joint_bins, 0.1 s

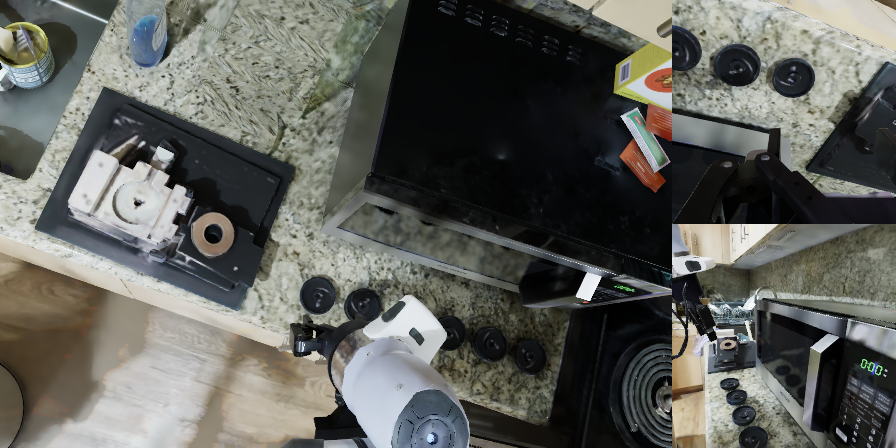R joints -3 -20 4 -148 2 149 1, 497 6 184, 34 -1 -94, 1 100 0, 70. Camera 452 208 1006, 21 -25 -95, -5 -97 24

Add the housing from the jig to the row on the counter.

done
